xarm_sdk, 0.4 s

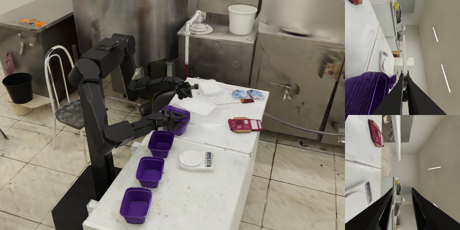R 464 -53 202, 88 47 0, 0 0 100, 39. L 421 188 191, 74 -67 -1, 1 -1 100, 6. Camera 934 -1451 1240, -29 77 -56, 93 36 0
right.set_servo_cartesian([464.1, -52.9, 201.6, 90.0, 0.0, 118.1])
right.set_gripper_position(331)
left.set_servo_cartesian([421.3, 188.4, 190.6, 90.6, -0.1, 47.9])
left.set_gripper_position(53)

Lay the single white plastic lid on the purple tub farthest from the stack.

right.set_servo_cartesian([464.2, -53.1, 201.5, 90.0, 0.1, 118.1])
right.set_gripper_position(339)
left.set_servo_cartesian([460.8, 152.4, 198.3, 89.9, -0.5, 43.3])
left.set_gripper_position(1)
